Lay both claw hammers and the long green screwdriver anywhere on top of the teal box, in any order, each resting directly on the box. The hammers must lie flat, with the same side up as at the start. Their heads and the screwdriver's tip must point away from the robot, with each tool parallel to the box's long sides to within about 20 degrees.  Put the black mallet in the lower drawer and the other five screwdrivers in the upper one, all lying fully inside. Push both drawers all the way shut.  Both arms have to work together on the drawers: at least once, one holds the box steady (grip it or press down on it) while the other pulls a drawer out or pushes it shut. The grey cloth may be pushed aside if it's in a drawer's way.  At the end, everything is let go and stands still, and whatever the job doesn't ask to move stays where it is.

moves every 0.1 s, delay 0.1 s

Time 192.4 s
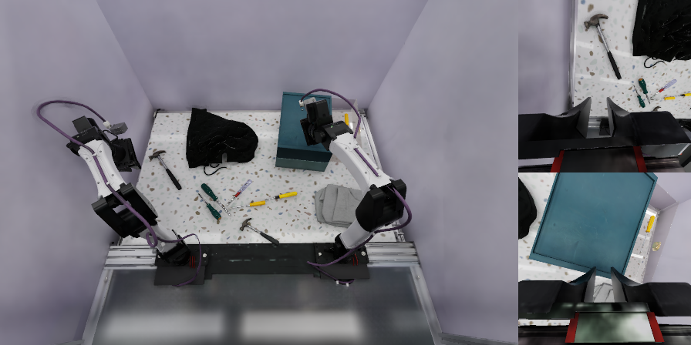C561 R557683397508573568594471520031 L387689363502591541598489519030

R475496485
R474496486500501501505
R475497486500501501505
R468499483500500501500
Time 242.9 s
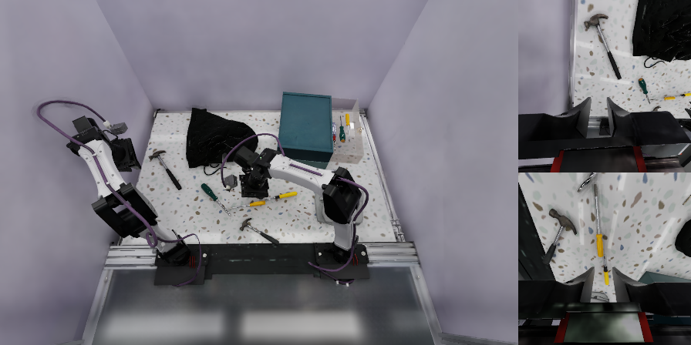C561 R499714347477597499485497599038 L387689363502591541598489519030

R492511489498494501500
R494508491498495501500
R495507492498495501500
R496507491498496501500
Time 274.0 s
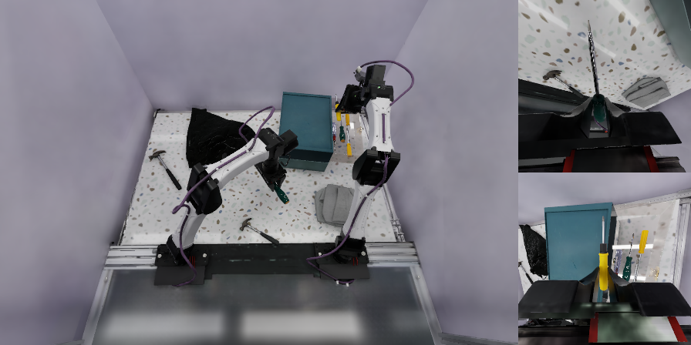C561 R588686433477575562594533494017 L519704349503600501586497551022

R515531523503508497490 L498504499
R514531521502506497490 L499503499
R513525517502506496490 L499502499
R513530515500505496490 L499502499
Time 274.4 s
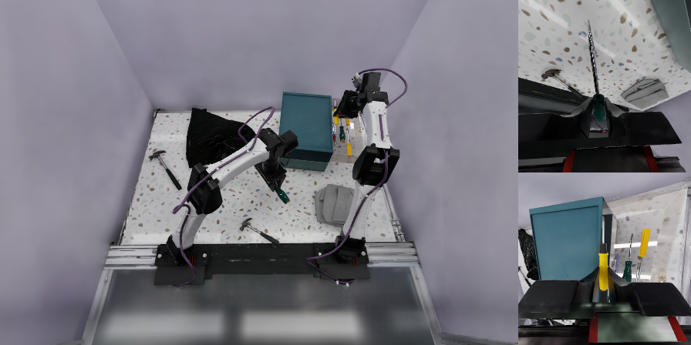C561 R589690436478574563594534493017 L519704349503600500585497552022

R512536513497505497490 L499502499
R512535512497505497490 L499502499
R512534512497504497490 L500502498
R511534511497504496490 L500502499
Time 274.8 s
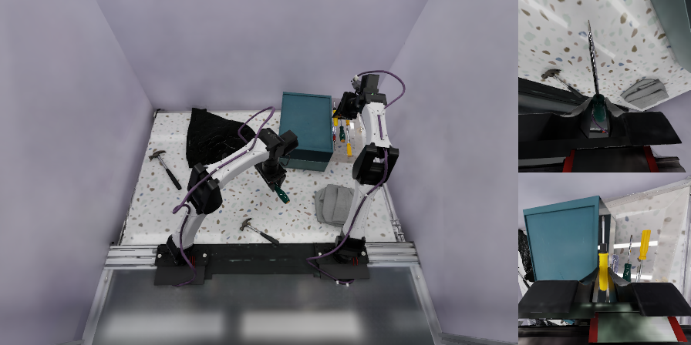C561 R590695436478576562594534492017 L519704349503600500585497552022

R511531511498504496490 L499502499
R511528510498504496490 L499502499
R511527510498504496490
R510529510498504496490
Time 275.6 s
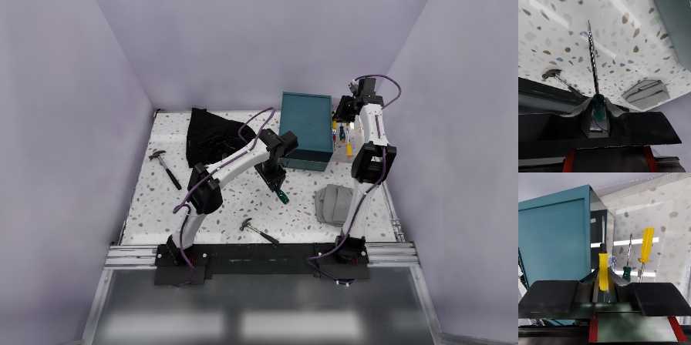C561 R590700437477577559593534490017 L519705349502600499585499552022

R510520509500504496490
R510520508499504496490
R509519507499504496490
R507514505499503497490
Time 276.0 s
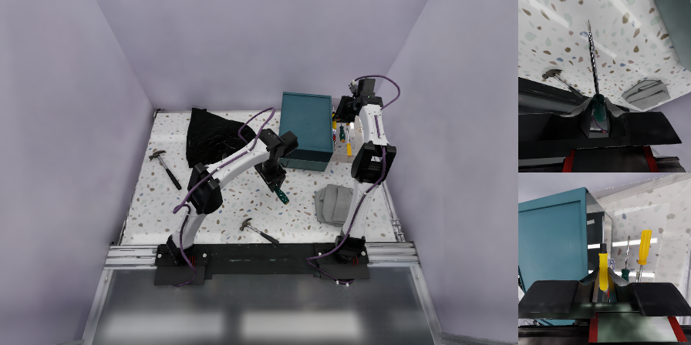C561 R591703438481578559594532489017 L518705349502600499585499552022

R504506503
hold
hold
hold
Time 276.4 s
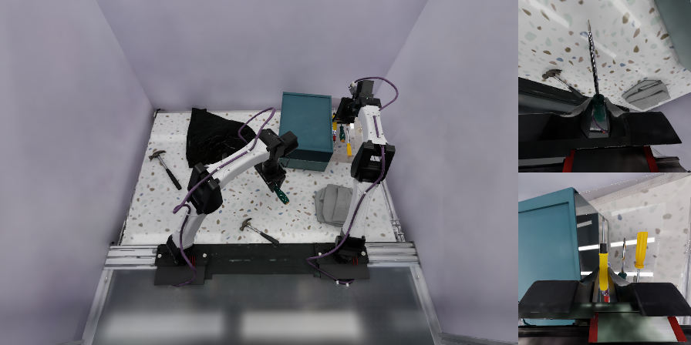C561 R592705439483578560594531487017 L518705349502600499585499552022

hold
R499501499500499501514
R499500499500499501512
R499501499500499500511
hold
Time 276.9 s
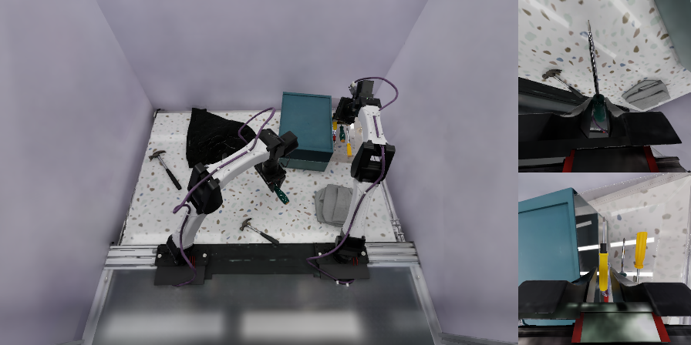C561 R593705439483578560594531487028 L518705349502600499585499552022

hold
hold
R499478496502500500500
R498458493504500500500
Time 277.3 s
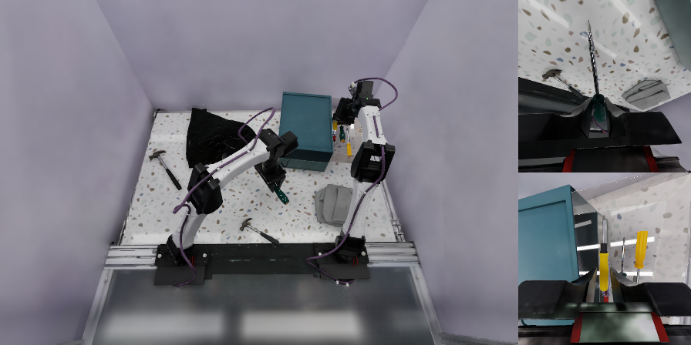C561 R593706439483579560594531487028 L518705349502600499585499552022

R497439487505500500500
R496421483507499500500
R496428484507499500500
R491437472507497499500
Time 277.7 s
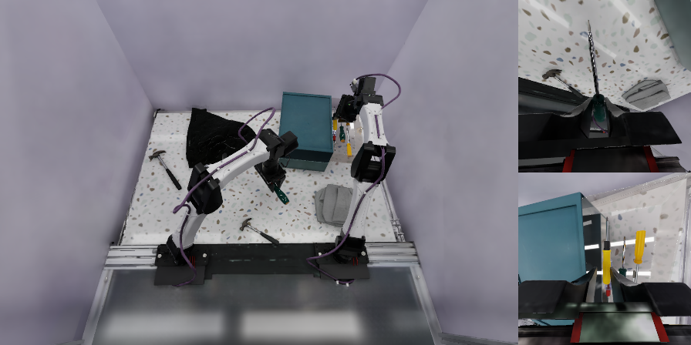C561 R592696438483577561594531487028 L518705349502600499585499552022

R485449460506495499500
R482458452505493498500
R479459455508491498505
R478461461510490497505
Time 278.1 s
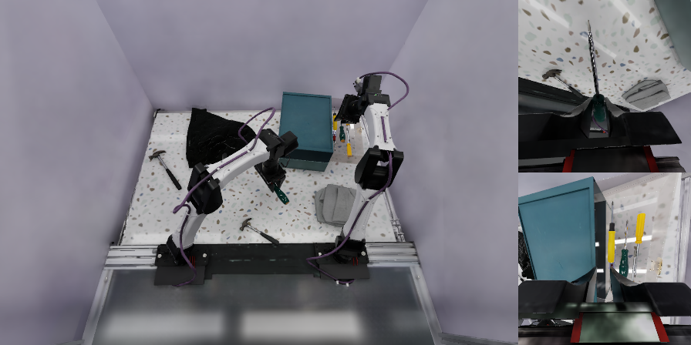C561 R590689424482578560595530489028 L518705349502600499585499552022

R476467461510489497500
R479472473509491498500
R477474472509490498500
R477474471509490498500
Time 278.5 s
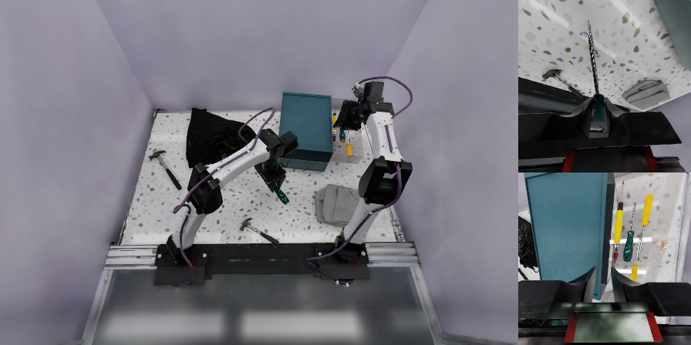C561 R586686414481577561596528495032 L518705349502600499585499552022

R475477461508489497500
R478475470508491498500
R477474471509490498507
R476478470509490498507
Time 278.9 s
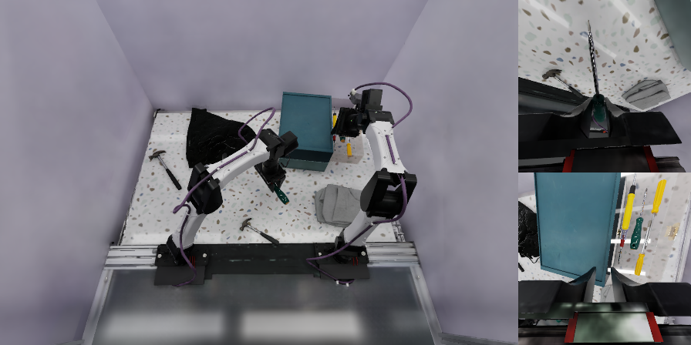C561 R581683404478575562597526502034 L518705349502600499585499552022

R472485461507489497505
R476484469506491498500
R476481471508491498500
R477484470508491498500
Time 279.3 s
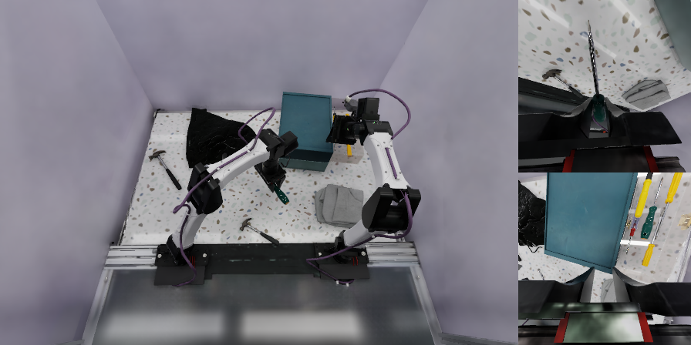C561 R575681394475574562597524510038 L518705349502600499585499552022

R473491461507490497500
R478489470506492498500
R479487472508493497506
R480489472508494497506
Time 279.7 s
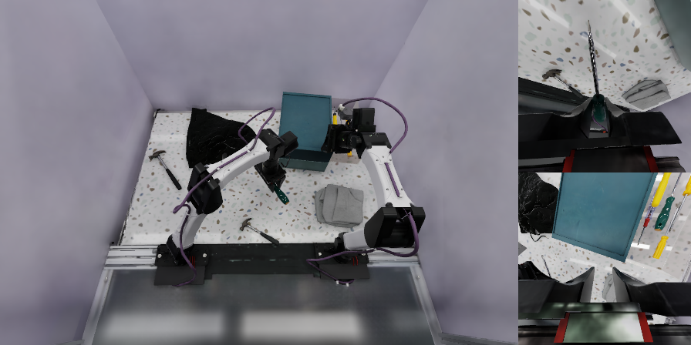C561 R568681384471572563596522518039 L518705349502600499585499552022

R475496463507493496500
R481493472506494497500
R481491474508495498500
R481494474507496498500
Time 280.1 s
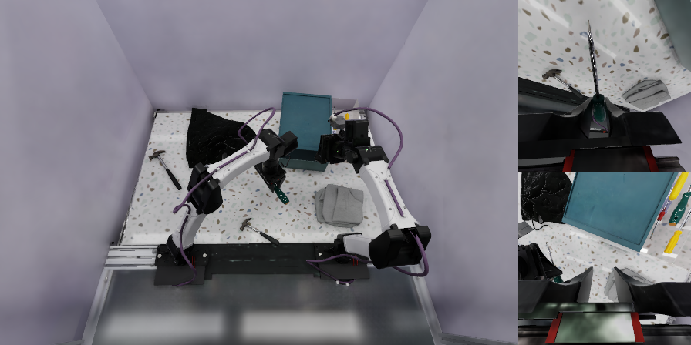C561 R561681374468571563595519526044 L518705349502600499585499552022

R475500465507495497500
R480495473506496498500
R482493475507498499506
R482495475506499499506
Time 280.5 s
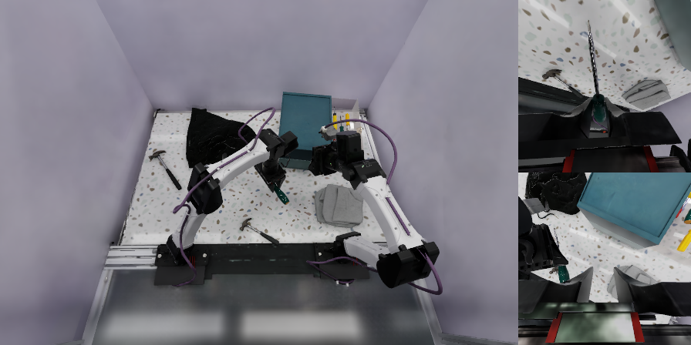C561 R553682364465568564592515535045 L518705349502600499585499552022

R478501468506498498500
R483498474505498499500
R486497476506500500500
R485498476506501499500
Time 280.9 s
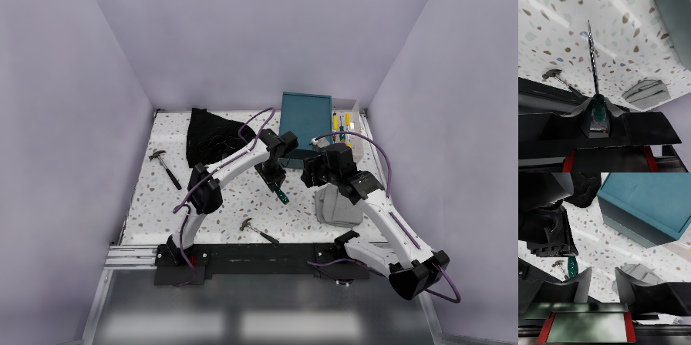C561 R546683355462566564590511542049 L518705349502600499585499552022

R479502468506500499500
R484498476505500500500
R489498478505503500506
R489499478505504499506
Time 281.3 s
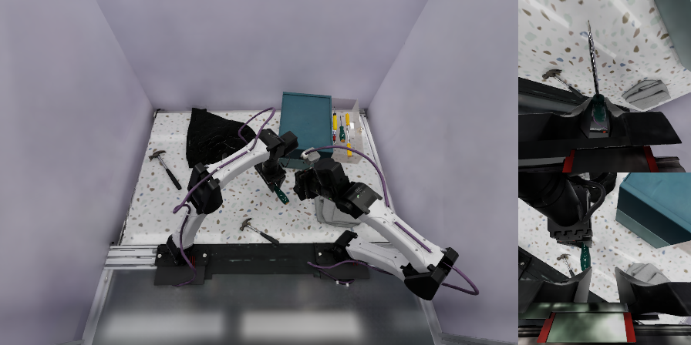C561 R539684345459564564587508548050 L518705349502600499585499552022

R482502469506501498505
R488501476505502499500
R491507484505505498500
R489514489505506498500
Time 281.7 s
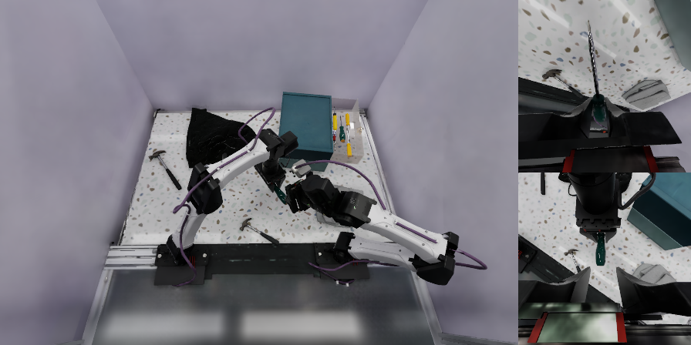C561 R531685336455562564584505554055 L518705349502600499585499552022

R488515490505505498500
R486518502504504500500
R491514517504507502500
R492512523504507504500
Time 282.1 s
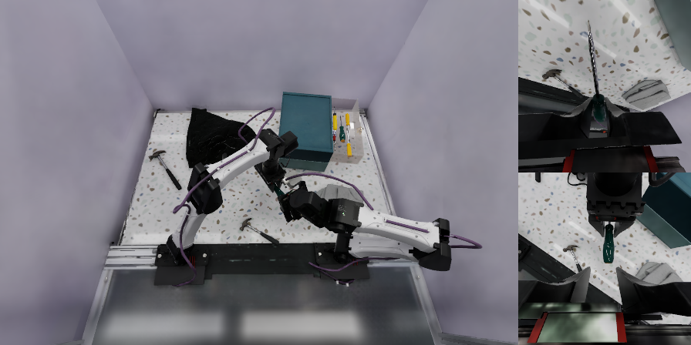C561 R527692332457564564583500556055 L518705349502600499585499552022

R493506519504505503500
R492503515504502504500
R492501513504501503500
R493503513503501502500
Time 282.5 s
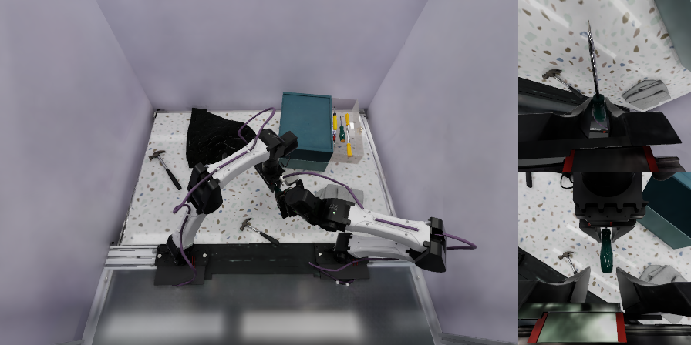C561 R525697336459562567586500552055 L518705349502600499585499552022

R494505511
R494504509
R495503508
R495503508
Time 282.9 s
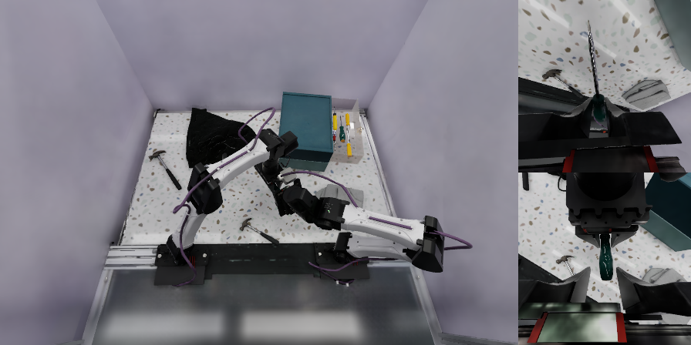C561 R523699339460561568586500551055 L518705349502600499585499552022

R495503508
R496501506
R497499504
R498497502
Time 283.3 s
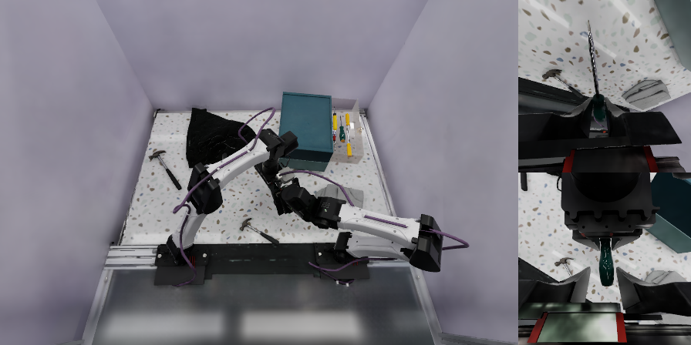C561 R522701341460561568586500551055 L518705349502600499585499552022

R499498502
R500498502
R500499502
hold
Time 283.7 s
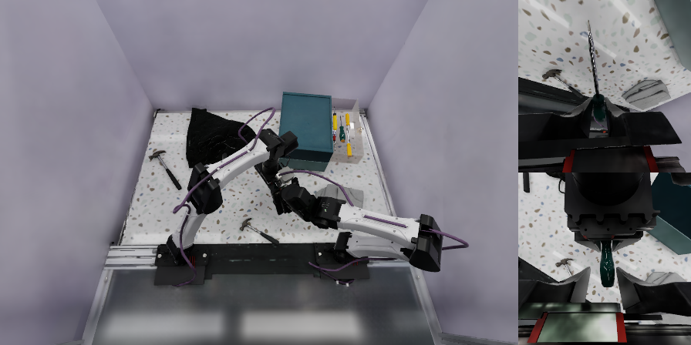C561 R522700341459561568586500551055 L518705349502600499585499552022

hold
hold
hold
R501500500500500500460
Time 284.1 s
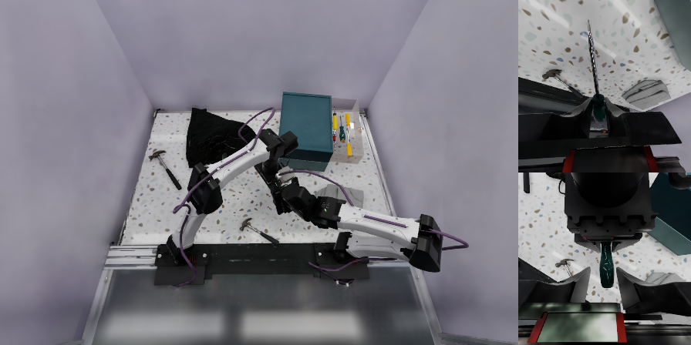C561 R522700341459560569586500551055 L518705349502600499585499552022

R501500500500500500460
R500499500500500501460
R499499498500499501473 L503499502
R499499498500499501472 L503499502
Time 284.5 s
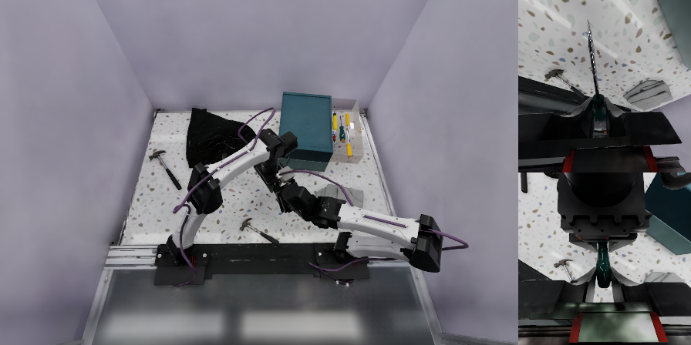C561 R522701342460560569586499551029 L518705348501600499586500552022

R499499498500499501472 L503499502
R499499498 L503499501501500499524
R499499499 L502499502501500499524
R499499499 L502499502501500499523
R499497500 L502499501
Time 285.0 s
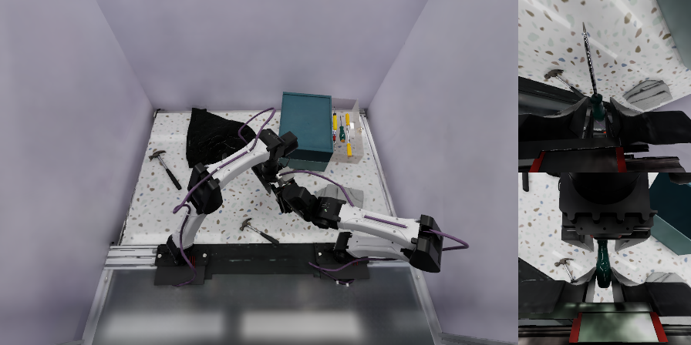C561 R522701341459561568585500552029 L518705349501600499586499552045

R500497501
R500497502
R501497502
R500498502 L496486505502500498500
R500498502 L492472509503500496500
R500498502 L488459513505500494500
R500498502 L488464510504500496500
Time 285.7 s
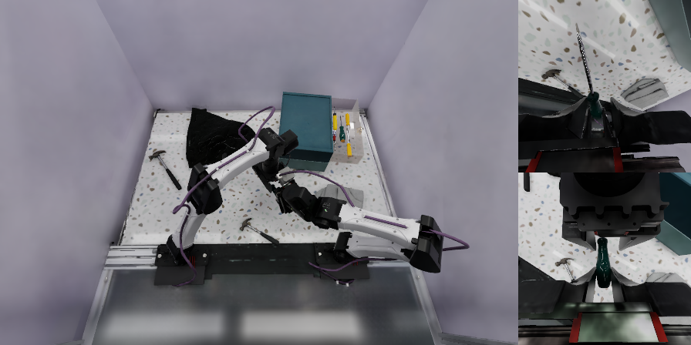C561 R522701341458561568585501552029 L519702350505600502586495552045

R515498500500502500490 L472480512
R529498498500504500490 L460499513499500503500
R542499495499504499490 L450511516498500505500
R537506494497503497490 L460512515498500504500
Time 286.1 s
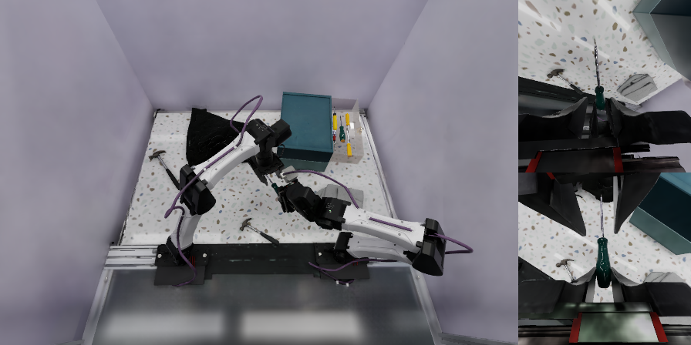C561 R527697341458556571587503549029 L511694353507600505584491553045

R537509500495504494490 L464512517
R536509506493504493490 L465513517500502502500
R541506511492506493490 L458517518500501503500
R531503506493503494490 L465513516
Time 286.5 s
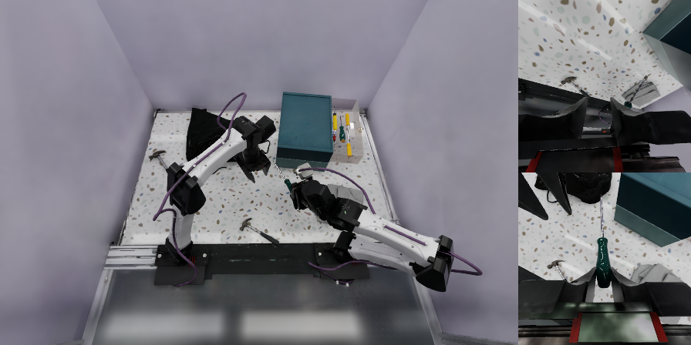C561 R540697346467558574592502539029 L500696357506600504584493554045

R520487502494502496490 L465512517
R511472500495501497490 L464513516
R512459502496504499490 L457516517500502502500
R511470502496504498490 L463514515
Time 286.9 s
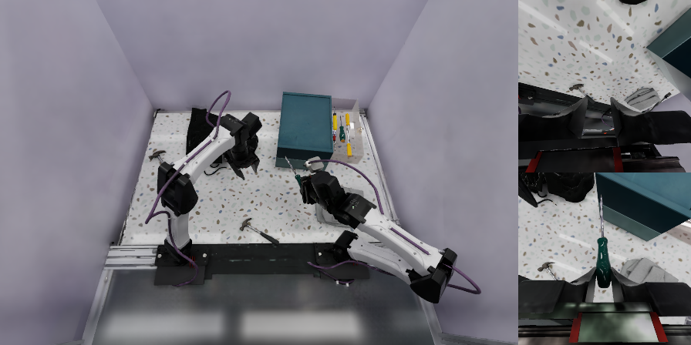C561 R545689348472560575594502533029 L489698361505600505583493555045

R514480508494505497490 L463513516500501502496
R516488515493507496490 L464514515501502502500
R519483524493509497490 L456517516500502503500
R511484518495505498490 L463514514500501503500
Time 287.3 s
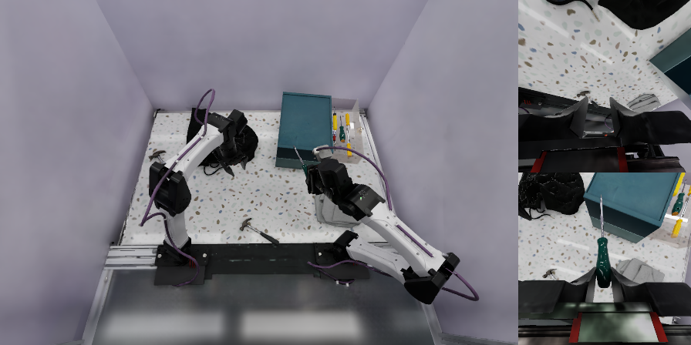C561 R551682354482562576597501523029 L479700366505600506583493556042

R509488521496504499490 L462514515500501503500
R509492525497504499490 L462514514500502503500
R513494535496506499490 L454517515499502504500
R509495529497504500490 L460514513499501504500
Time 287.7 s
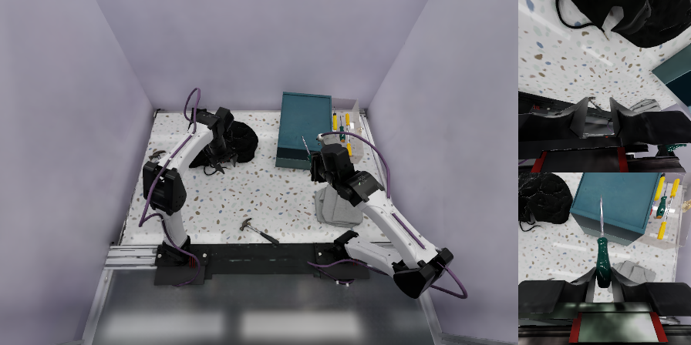C561 R555679361488563576599500515029 L471702370504600507582493556042

R506493532500503501490 L460515513500501504500
R505492536502503502490 L460516513500502504500
R508491545503505502490 L454518514499502504500
R505492538502503502490 L460515513499501503500
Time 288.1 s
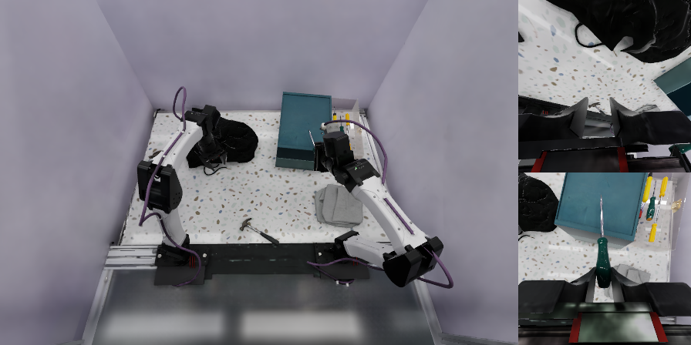C561 R560679370496566575600498507029 L460703374503600508582493557042

R504492539503503502490 L459517513499501503500
R504490540504503502490 L460519513498502504500
R508490548504505502490 L455522514497502504500
R506492539504504502490 L461522512496502504500
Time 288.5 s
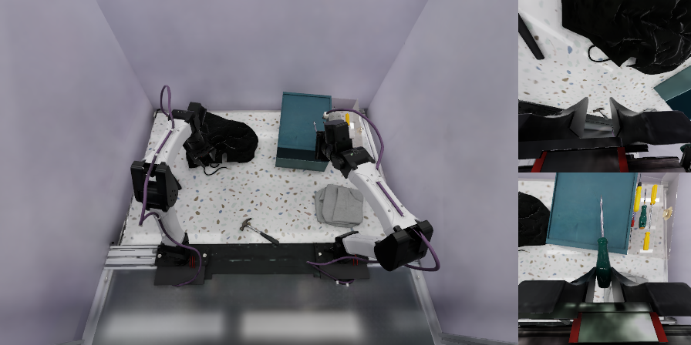C561 R563679383502565576600498498029 L448704378502599511581492558042

R507493539504504502490 L459524514496502504495
R508492540505505502490 L460523516497502504495
R511491549505506502490 L454522520498502503500
R509492541505505502490 L460518518499501503500
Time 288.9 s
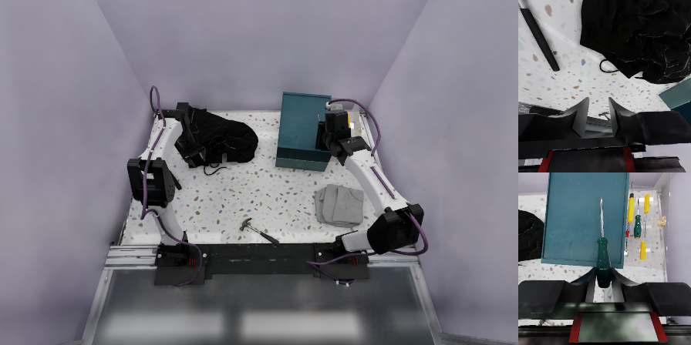C561 R566679394507564576600499492029 L437707381500600509581494559038

R508500537504505501490 L459518519499501503500
R508505533504505501490 L460519518499502503500
R510509538505506501490 L454520521499501503500
R509506532505506502490 L460520516498501503500
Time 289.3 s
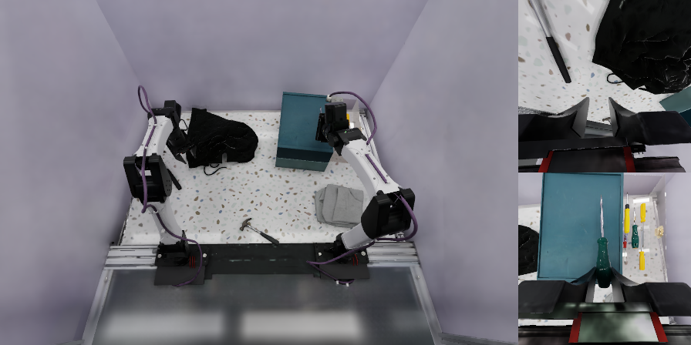C561 R569682403510563577599499488029 L426709386499599511580494559038

R506511523505504502490 L458520516498501503500
R502515515505503502490 L459520516498501503500
R501523511505502502490 L453520519498501503500
R502527506 L460520514497500502500
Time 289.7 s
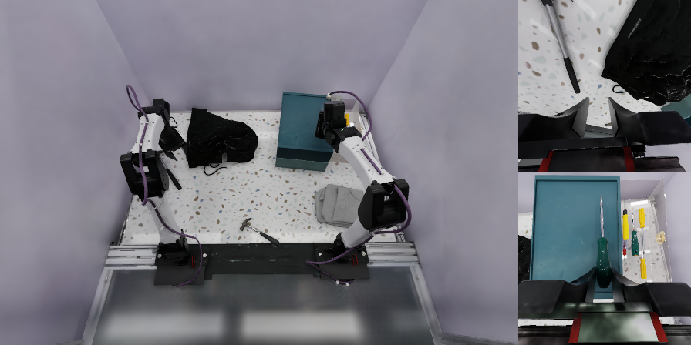C561 R570685408512561578599499485029 L417711391497599512580495560038

R501519505 L458521512496501502500
R501507507 L459522511496501502500
R501502507502501502490 L456521513496501502500
R501504504 L461521507495501501500
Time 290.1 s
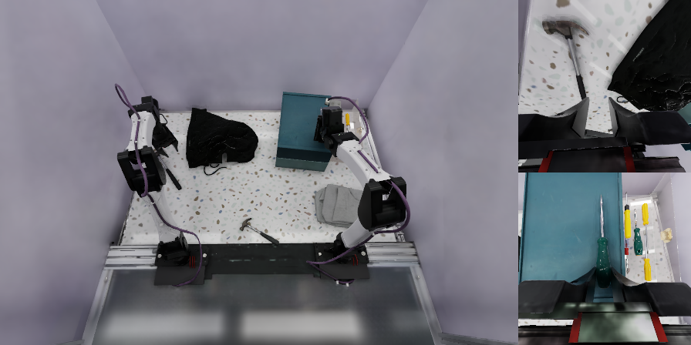C561 R570690408512560579599499485029 L405713398495599515579495561038

R501505503 L464522503494501501500
R501506502 L471521500494501501500
R501506502 L474519501495501501500
R501506501 L476519500495501500500
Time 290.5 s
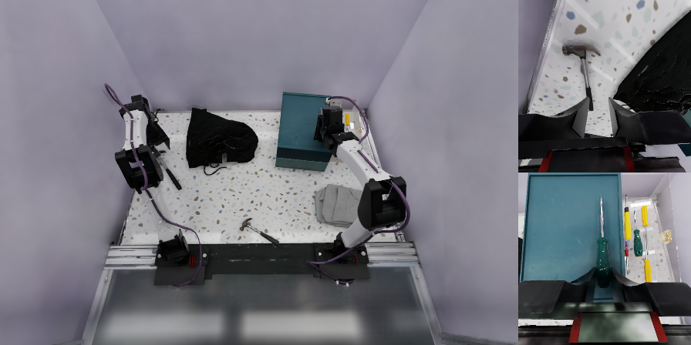C561 R570690409513559579599500485029 L397714400494599515579495561038

R500504500 L477520499494500500500
R499503499 L479520498494500500500
R499502499 L482520497494500500500
R499502499 L484520495494501500500
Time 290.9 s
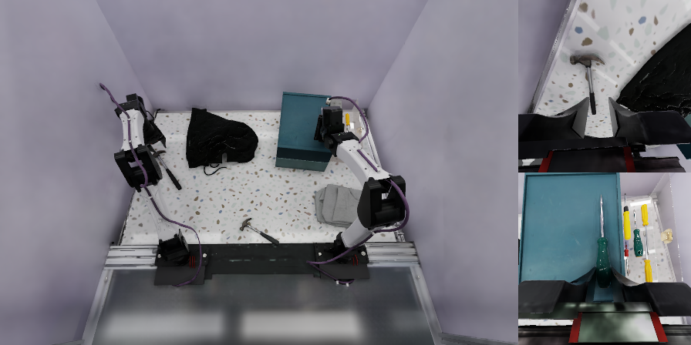C561 R571691409513560579599500484029 L392715402493599516579496561038

R499502499 L484519496494501500500
R499502499 L483518497494500500500
R499502499 L484519496494500500500
R499502499 L487520493494500499500
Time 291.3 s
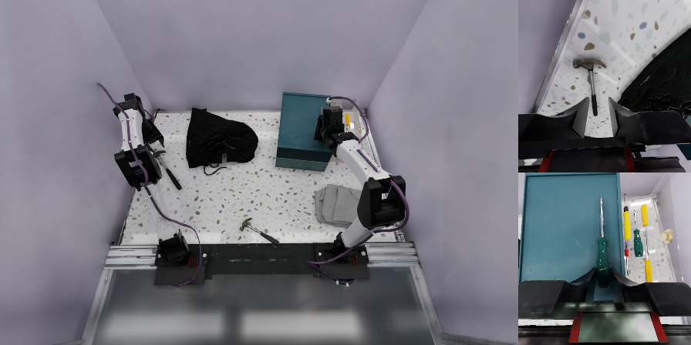C561 R571691409513560579599500484029 L390715404493598516579496561038

R499502499 L490519491493500499500
L492519492494500499500
R500502499 L492518493494500499500
L492519493494500499500
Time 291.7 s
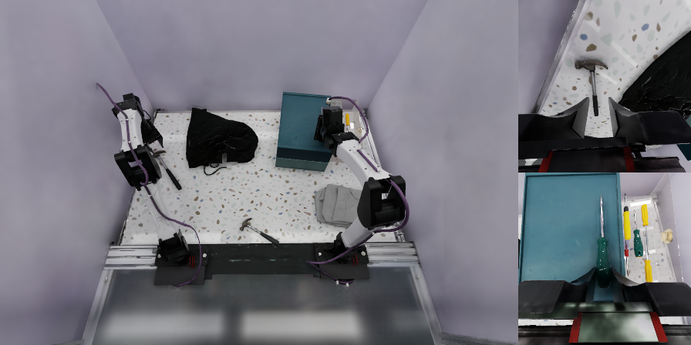C561 R571691409513560579599500484029 L389715403493599515579496561038

L493517494495500499500
L495512495496500500500
L497503498
L500498500
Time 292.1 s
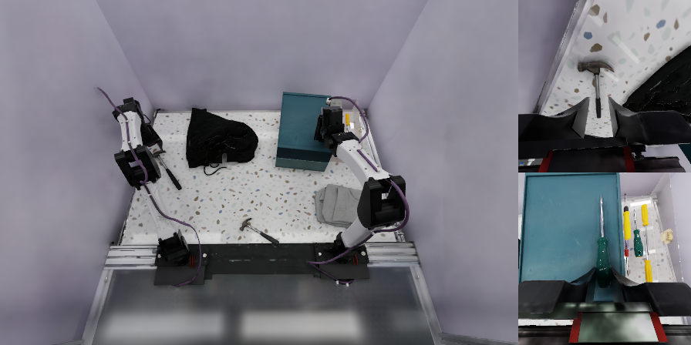C561 R571691409513560579599500484029 L387720401494599510579498561038

L501497501
L501497501
L501497502
L501498502
L501498501
hold
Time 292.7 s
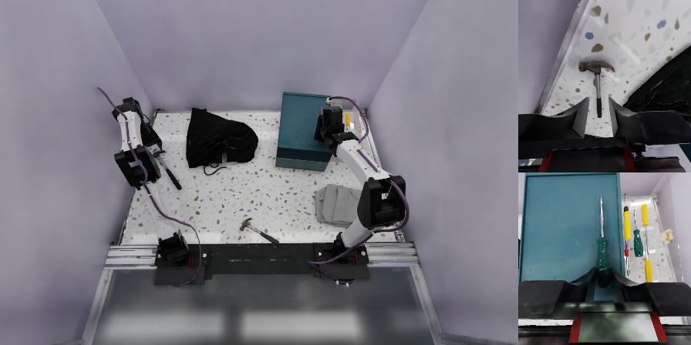C561 R571691409513560579599500484029 L387720401494599510579499561038

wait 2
R500501499499500500518 L501515501
R500501499499500500518 L500530501
R500501499499500500517 L500531501
R499487491 L498528505503499501500
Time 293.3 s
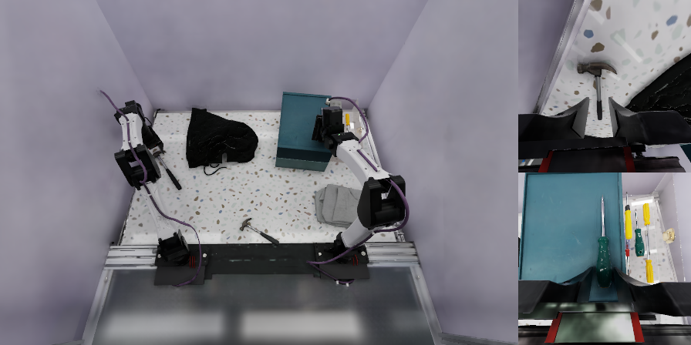C561 R570691409512560579599501484046 L388728399496600505579500561038

R498473483 L495523511506499502500
R497465477 L495525510506499502500
R490462466499498499500 L496516508505500502500
R485458463500495499500 L497506508505500502500
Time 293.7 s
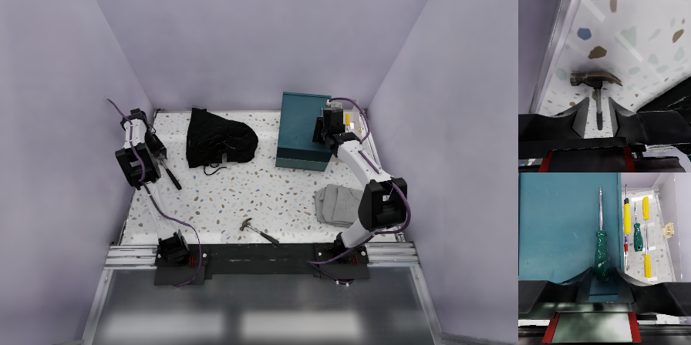C561 R571691404512565575599499484046 L387736400495600507579500561038

R479459462501493499500 L497500508505500501500
R476468461500491498500 L497500508504500501500
R475479460498489498500 L497500508504500501500
R473488458497487498500 L497499508505500501500
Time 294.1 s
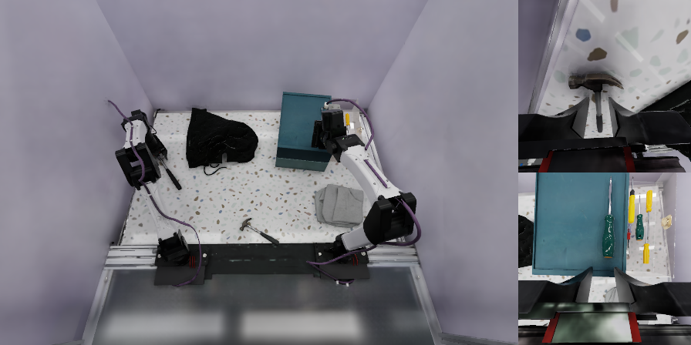C561 R564684393506566574600498493046 L387736400495600507579500561038

R481493467497490498500 L497499508504500501500
R481498465496489498500 L498500507504500501500
R479500465497488498500 L498500505
R474502459496485497500
